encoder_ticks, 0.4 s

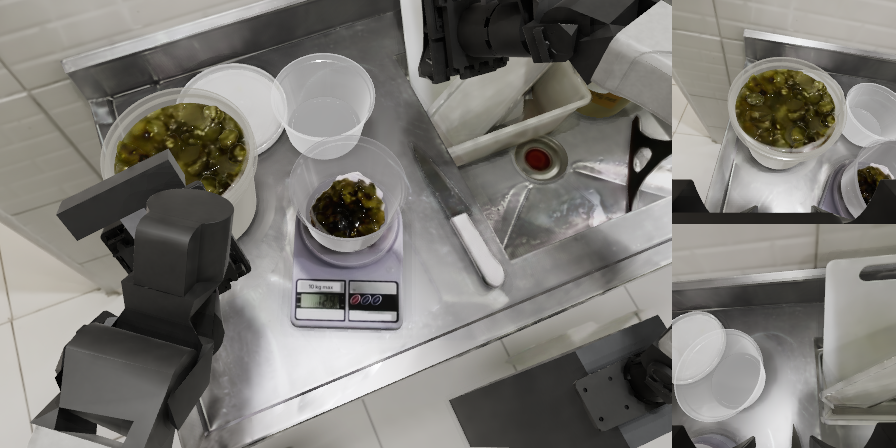R joints 17 103 98 -40 5 17, 453 -196 202, 70 11 -71, 2 -99 -14, 46. L joints -37 77 76 -43 -27 -33, 314 162 232, 78 -2 -62, 7 -99 13, 45. Camera 84 99 764, 35 -14 -92, -38 -93 0
2242,3223,3163,1595,2110,2238,46,1625,2927,2912,1559,1742,1671,45

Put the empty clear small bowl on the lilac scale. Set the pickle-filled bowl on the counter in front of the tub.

2268,3388,3320,1563,2113,2287,46,1531,3038,2990,1512,1662,1521,46
